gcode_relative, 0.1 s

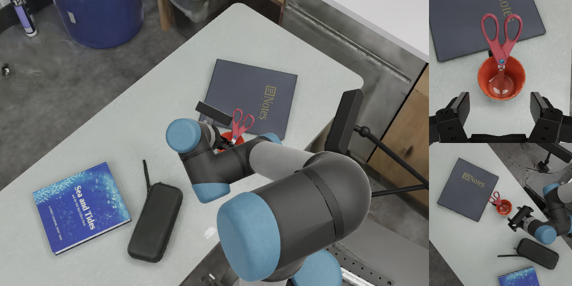R 383 -228 208, 0 -55 -84, -100 0 0, 60. Camera 51 342 1304, 26 -43 -86, -85 -52 0

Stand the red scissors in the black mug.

M2
